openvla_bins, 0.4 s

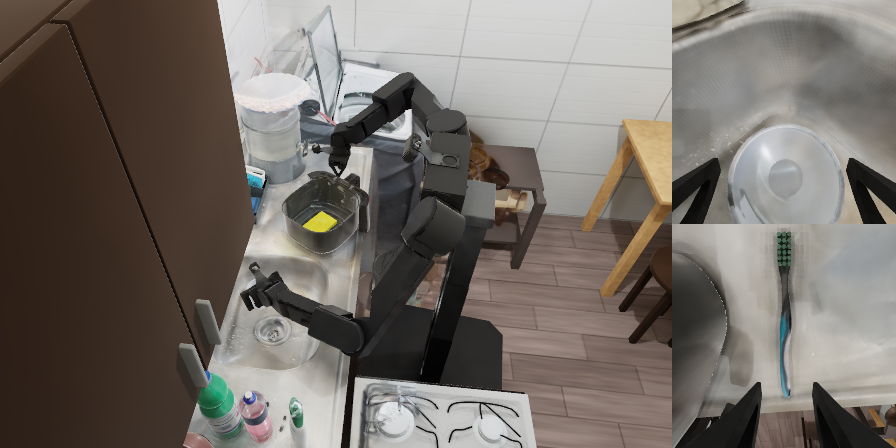R 13 -204 1911, -1 69 73, 23 -71 67, 39. L -268 219 1689, -50 1 87, 76 -47 44, 99. Base. Camera 1470, 0 -69 -73

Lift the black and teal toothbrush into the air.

124 128 129 129 125 131 101 128 128 129 128 128 127 254 128 128 128
